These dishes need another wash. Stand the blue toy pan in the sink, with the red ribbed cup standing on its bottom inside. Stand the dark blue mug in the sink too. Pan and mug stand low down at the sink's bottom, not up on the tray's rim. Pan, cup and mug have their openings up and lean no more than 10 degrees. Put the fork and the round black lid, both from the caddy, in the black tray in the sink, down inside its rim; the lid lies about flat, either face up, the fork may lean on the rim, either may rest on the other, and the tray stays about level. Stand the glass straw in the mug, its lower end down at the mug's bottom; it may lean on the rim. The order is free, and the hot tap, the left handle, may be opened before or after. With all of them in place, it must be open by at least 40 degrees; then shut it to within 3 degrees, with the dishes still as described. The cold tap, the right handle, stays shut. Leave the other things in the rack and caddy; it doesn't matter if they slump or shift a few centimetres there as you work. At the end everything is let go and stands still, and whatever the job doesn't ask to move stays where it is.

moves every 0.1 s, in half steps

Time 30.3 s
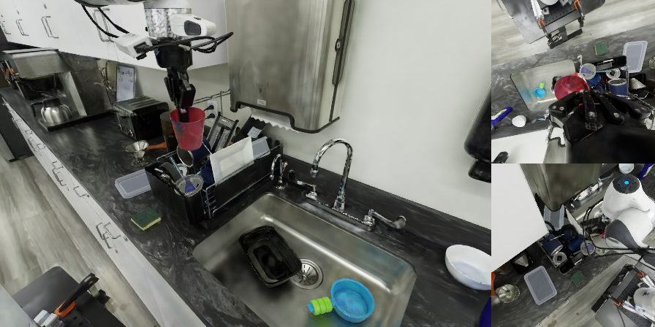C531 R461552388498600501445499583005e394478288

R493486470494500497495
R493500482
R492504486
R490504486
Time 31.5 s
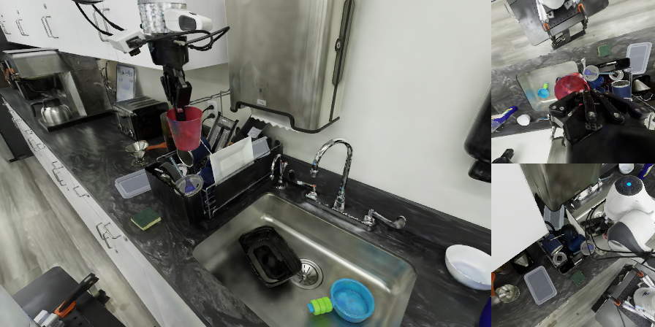C531 R460551384499600498445501583005e392479287

hold
hold
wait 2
R499500504
hold
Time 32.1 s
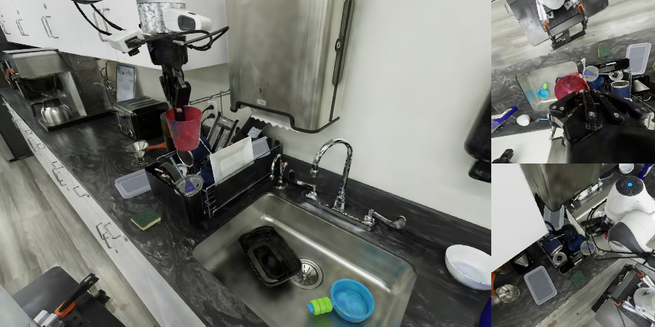C531 R460551384499600498444501583005e392479286

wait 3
R511504506e506498511
R534516515e517498528
R572538528502502498495e533496553
R618566545e555498584
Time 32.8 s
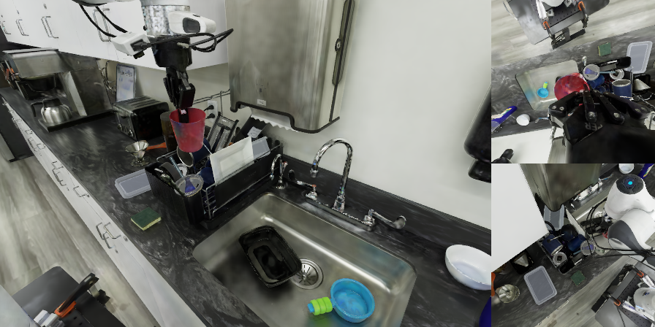C531 R463553385500600499445500583005e394479289

R665596554505504497495e580502615
R708626554503504494495e608514639
R740654543503504493495e634528652
R683620535e610528619
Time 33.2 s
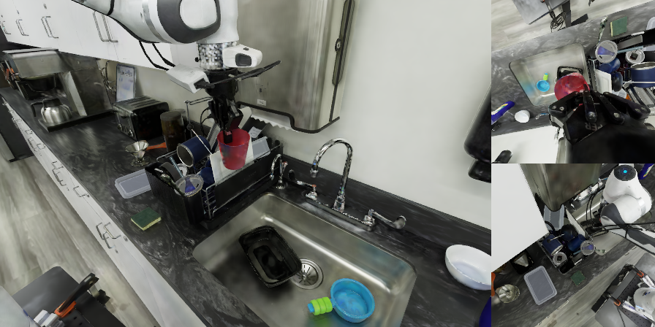C531 R490570388503600503447499585005e405480303

R696638519499502494495e622546619
R712656499498502489495e635564613
R667618501500500490495e606554585
R686654472498500489495e626574585
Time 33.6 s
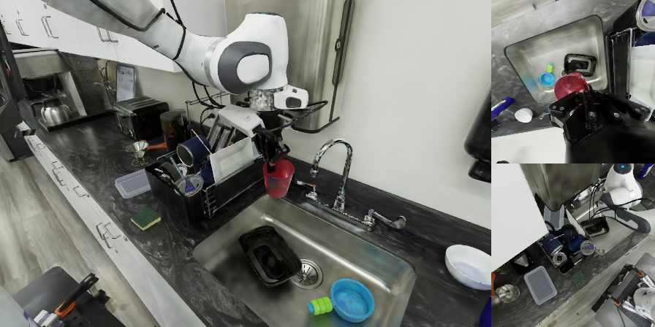C531 R514588386506600502448501585005e419485315

R699680448496500487495e640594579
R656640460498500489495e609580559
R663668435494500489495e622598556
R660682418494498487495e626614546
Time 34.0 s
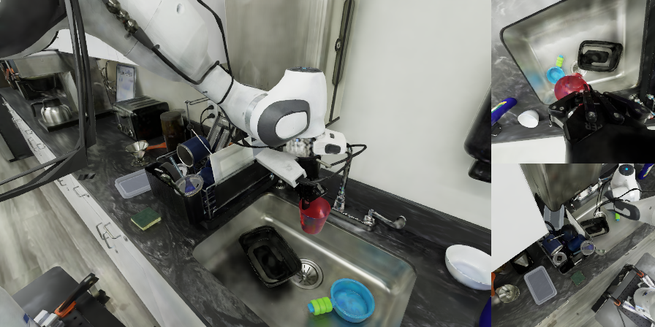C531 R539614374511599501450505586005e437497323

R660698396493496484495e629628537
R620654423494496489495e599604527
R604648422492496490495e590606519
R588630433492494490495e575600514
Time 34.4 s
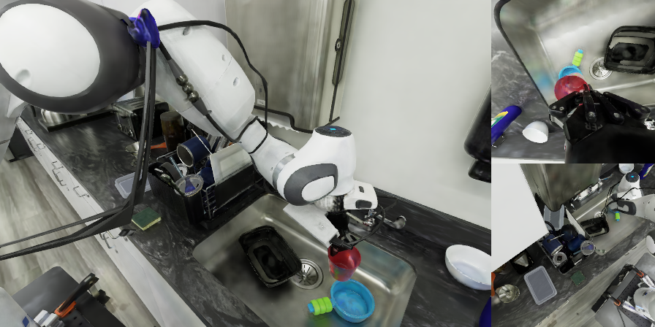C531 R556639357516599497450510586005e452510325

R577612439494494489495e563590512
R560588454496494491495e547574509
R541556479497496493495e531552510
R528528503497496495495
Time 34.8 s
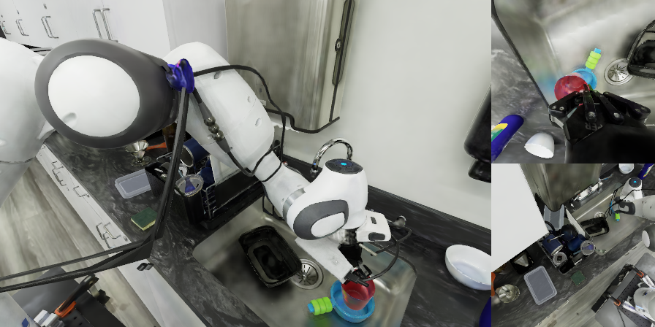C531 R562651347518598495450513585005e458519325

R519508516499496496495
R517502519499496496495
R511502516
R509506516
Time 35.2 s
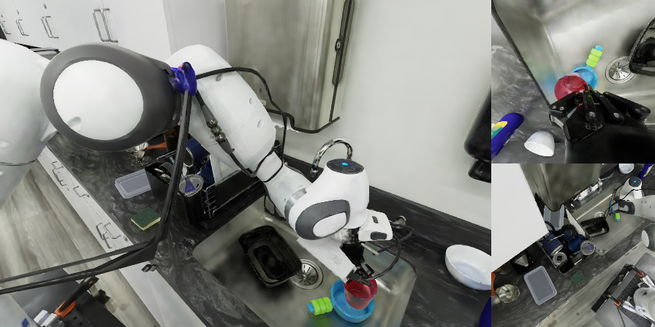C531 R563651349519598496449514585005e459520325

R506508511
R507508507
R506506501
R504502499
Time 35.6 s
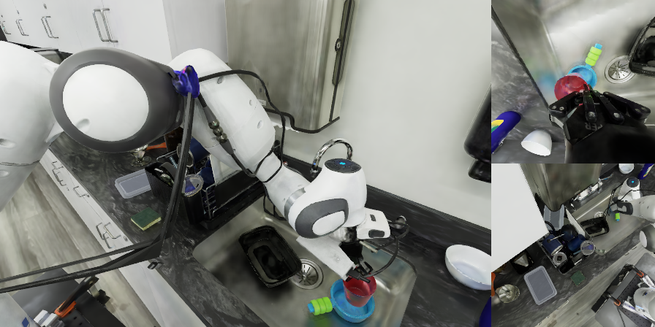C531 R564652350520598495448515584005e459521327

R503500496
hold
hold
hold
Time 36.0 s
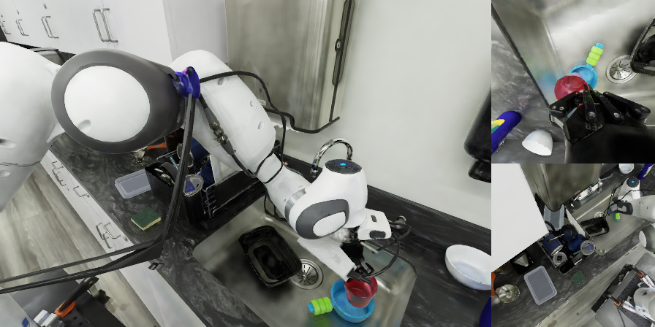C531 R565652350521598495449515584005e459522327

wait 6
R511516516490500508495
R522536533483500517495
R531560539478500520495
R538574536477500516495
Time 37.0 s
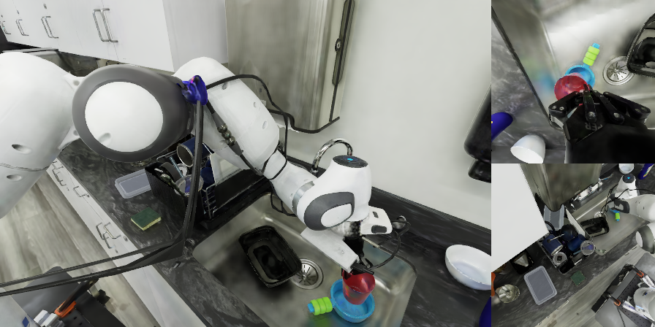C531 R565655354513599491446515583005e461527329

R538578524479502512495
R533576508482504507495
R527564497487504502495
R522550490490504500495
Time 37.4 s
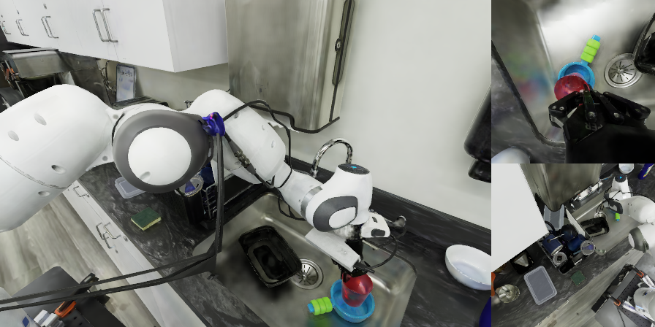C531 R567665357509599486444516582005e464540332

R516538489490504498495
R512526488492506499495
R510522488492506499495
R510520488492506499495
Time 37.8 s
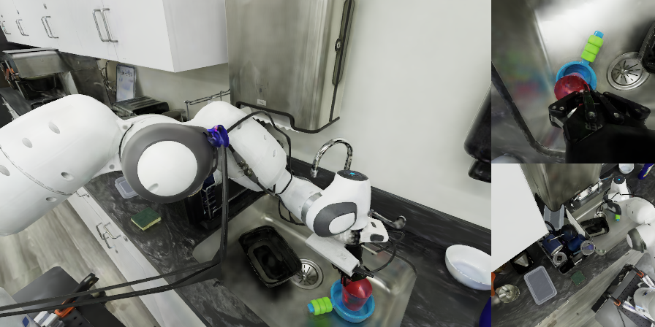C531 R568669357509599486445517581005e465545333

R509520487494506499495
R509518487494504499495
R509518487494504499495
R508514489494504499495
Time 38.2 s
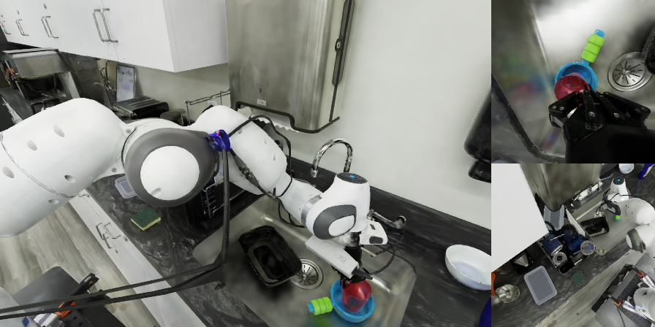C531 R568671357509599485445517581005e466546333

R508510489494504499495
R508508489494506499516
R508506489494506499516
R509504487494506499516
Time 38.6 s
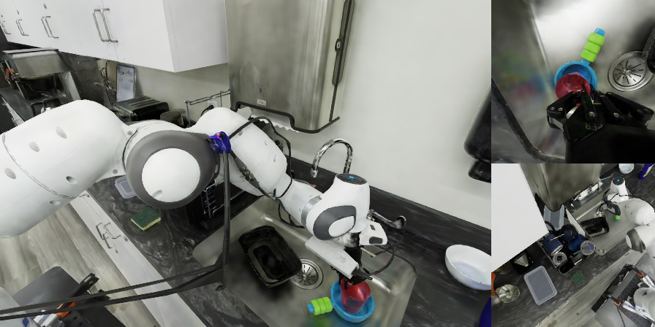C531 R569672357509598485445517582018e466547333

R507504487494504499506
R504506489494504501500
R503504493
R503502496
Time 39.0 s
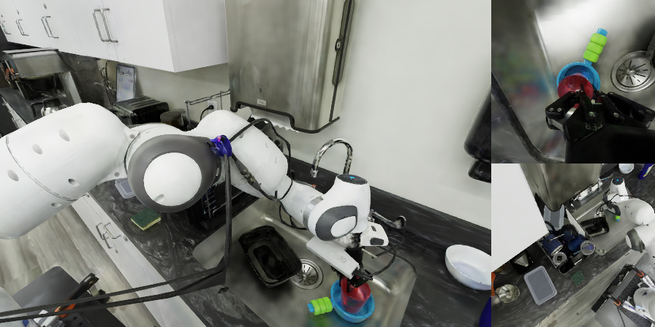C531 R569673356509598482446520582021e466548333

hold
hold
hold
hold
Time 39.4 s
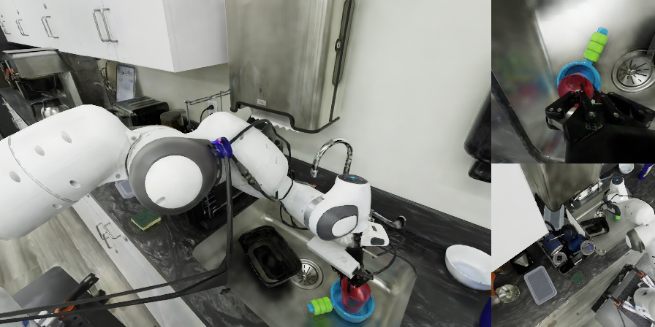C531 R570673356509598482446520582021e466549333

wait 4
R495452503
R493404507
R464370518501494496500
R432350526501488494500
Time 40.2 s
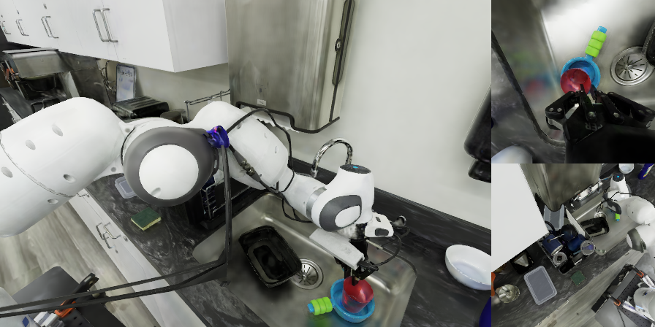C531 R572666357511598482447521582021e466546333

R386358531500480492500
R392402522499482494500
R370416518499480494500
R361420516500478490505
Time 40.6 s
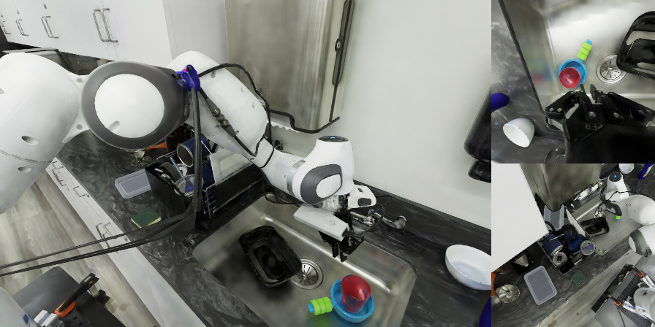C531 R561648364517597482440525576021e455524336

R352412519500474488505
R376428511502482490506
R369420514504480491500
R367414515504478489500
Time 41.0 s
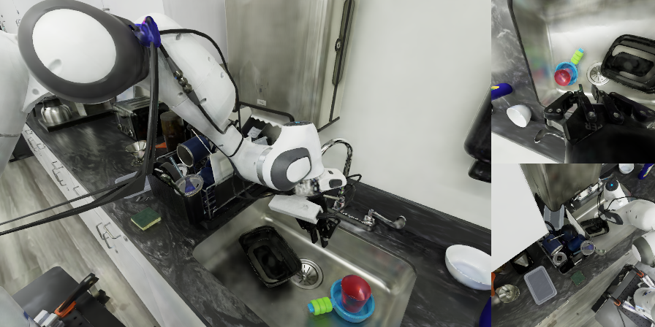C531 R549639368524596483434529569028e445512337

R355406521505474487500
R377426515506480491500
R370422518506480491500
R368418520506478489500
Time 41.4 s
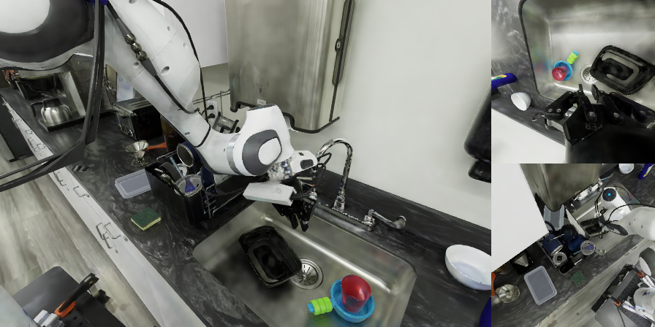C531 R534627373533593485428535560028e431498334

R357408524507474487500
R381430518507480493506
R372428522509478494506
R370424522508476491500
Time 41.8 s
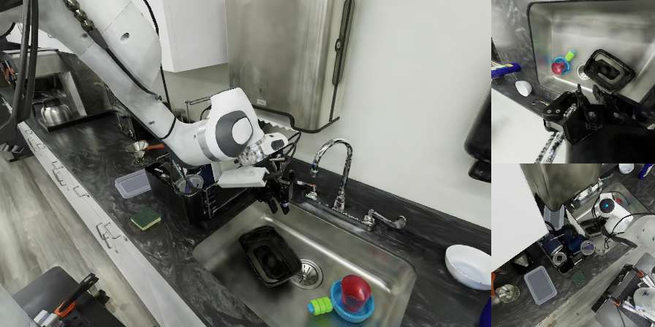C531 R521617378539591488425540553034e421490328

R359414526508474489500
R343406533508472489500
R373428517507480495500
R371426514505478497500
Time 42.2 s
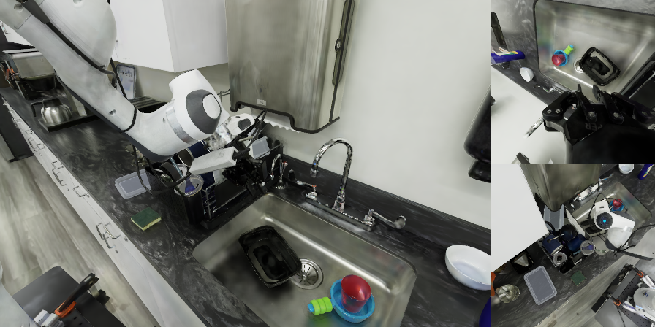C531 R505604384549587494422546543034e411482314

R369426514505476495500
R357418524503472493505
R344410529504470491505
R375432515503478494506
